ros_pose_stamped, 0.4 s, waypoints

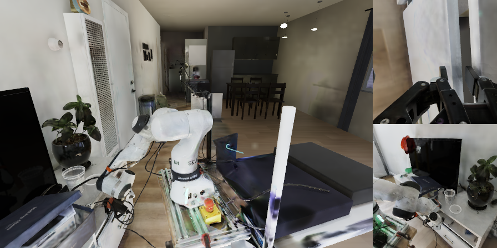R 396 -330 296, 44 6 -90, 84 -39 39, 30. Camera 170 668 1247, -25 -91 -33, -96 26 0
pose: {position: {x: 0.3956, y: -0.3299, z: 0.2963}, orientation: {x: 0.807, y: 0.544, z: 0.204, w: 0.101}}
gripper: {position: 0.0296}

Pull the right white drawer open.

pose: {position: {x: 0.3978, y: -0.3302, z: 0.2824}, orientation: {x: 0.803, y: 0.550, z: 0.206, w: 0.096}}
gripper: {position: 0.0298}
